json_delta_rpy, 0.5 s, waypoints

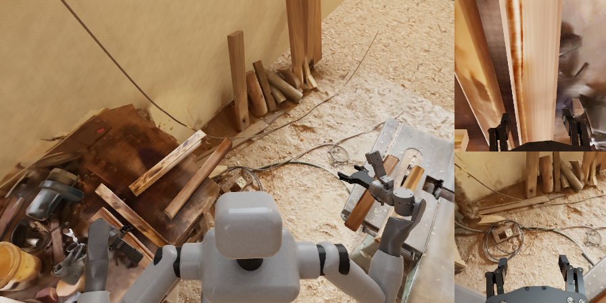R 369 -433 205, 76 30 -58, 38 -93 1, 72. L 140 490 88, 17 14 -98, -79 61 -5, 72. Camera -140 43 1194, 53 1 -85, -1 -100 -2

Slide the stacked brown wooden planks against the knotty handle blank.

{"left": {"position": {"x": -1.4, "y": -4.6, "z": -41.8}, "rotation": {"roll": -0.1, "pitch": -0.1, "yaw": -0.8}, "grip": 1.00}}
